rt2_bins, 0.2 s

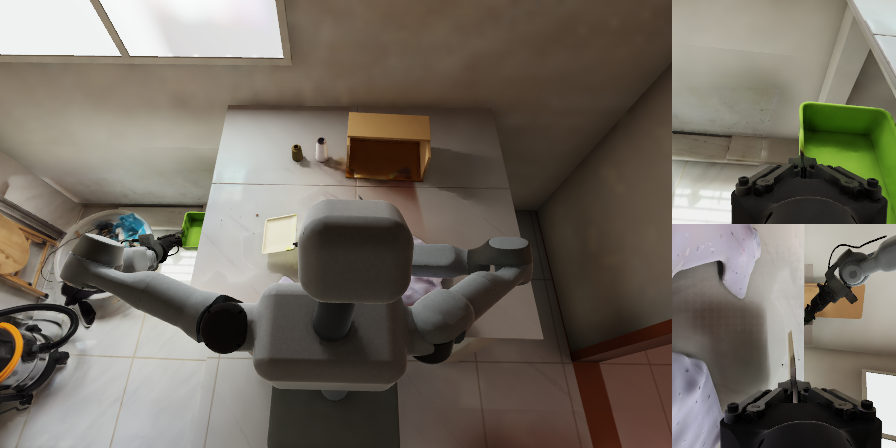R 353 132 76, 29 90 -33, 1 34 94, 6. L 467 583 -72, 74 -9 -66, 0 -99 13, 2. Camera -189 -18 1244, 47 1 -88, 2 -100 0

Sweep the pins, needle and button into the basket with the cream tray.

0 128 128 128 128 128 128 255 128 125 128 128 128 128 255
